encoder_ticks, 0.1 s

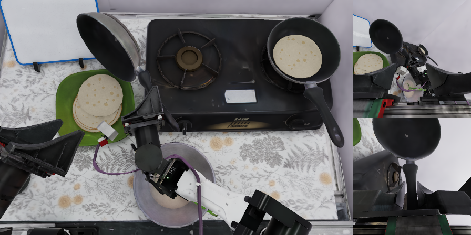R joints 58 112 62 48 47 -88, 381 36 216, 98 21 -1, 1 -1 100, 30. L joints -4 38 47 -8 25 -40, 257 196 354, 88 -48 0, -37 -68 64, 92. Camera 145 -3 852, 26 -3 -96, -1 -100 3
2713,3317,2759,2592,2578,1050,30,2002,2486,2582,1952,2334,1597,92

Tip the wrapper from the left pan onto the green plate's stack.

2715,3319,2756,2625,2547,1055,0,2002,2486,2582,1952,2334,1597,92
